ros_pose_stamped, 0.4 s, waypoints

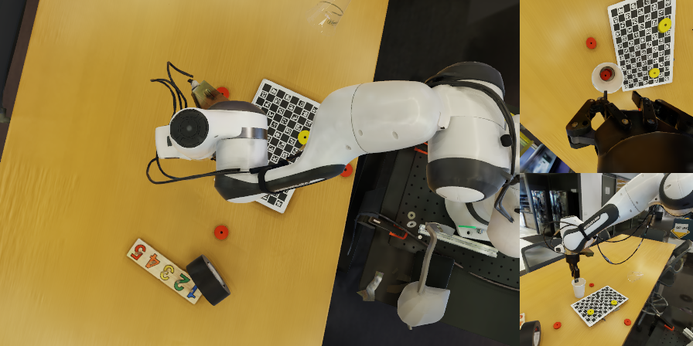R 655 115 159, 0 -2 -100, -94 33 -1, 56. Camera 488 219 1473, 3 -7 -100, -94 -35 0
pose: {position: {x: 0.6553, y: 0.1150, z: 0.1594}, orientation: {x: 0.578, y: -0.816, z: 0.010, w: 0.007}}
gripper: {position: 0.0559}

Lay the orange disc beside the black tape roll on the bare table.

pose: {position: {x: 0.5857, y: 0.2562, z: 0.0968}, orientation: {x: 0.574, y: -0.819, z: 0.000, w: 0.002}}
gripper: {position: 0.0558}
